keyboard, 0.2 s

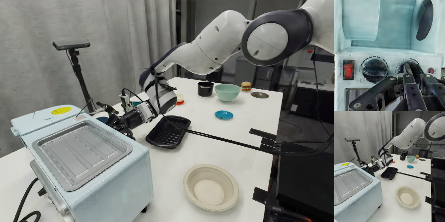R -259 360 498, -77 17 -62, 6 98 20, 10. Camera 452, -2 46 89, 100 3 0

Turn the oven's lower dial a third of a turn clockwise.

> k7 e4 l6 x1
